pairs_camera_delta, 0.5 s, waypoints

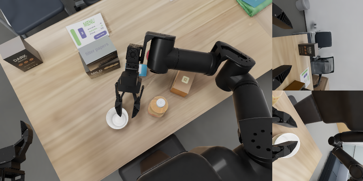R -35 88 726, -11 93 34, -99 -12 2, 39. L -432 108 654, -29 -83 47, 95 -29 7, 94. Camera 874, 0 -22 -97

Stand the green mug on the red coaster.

R: position x=-2 y=+33 z=+53 rotation rx=+0.0 ry=+0.3 rz=+0.0 grip=-1
